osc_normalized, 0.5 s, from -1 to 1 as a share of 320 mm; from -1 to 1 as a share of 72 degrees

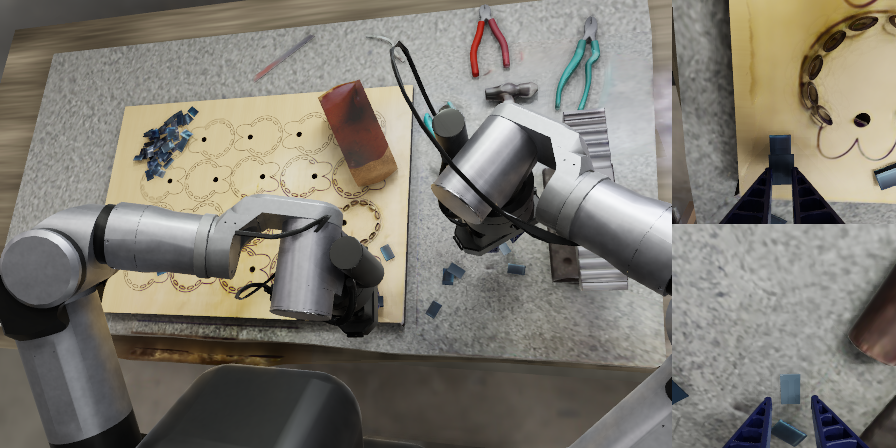R 369 -206 23, 0 0 -100, 54 -84 0, 27. L 270 -18 45, 0 0 -100, 100 8 0, 14. Camera 143 -203 870, 28 29 -92, 8 -96 -27

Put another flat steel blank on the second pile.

[-0.001, -0.001, -0.022, 0.000, 0.000, 0.000, 0.51, 0.001, -0.001, -0.021, 0.001, 0.000, 0.001, 1.00]
